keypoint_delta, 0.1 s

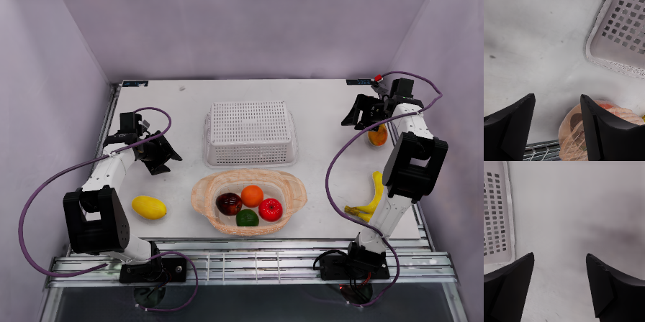R 369 854 645, -41 72 56, 88 47 4, 59. L -248 854 493, 29 86 42, 76 -47 44, 54. Camera 959, -2 86 50, 100 2 0

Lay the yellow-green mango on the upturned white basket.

R522485491547503546581475533 L501483471427515529422496493
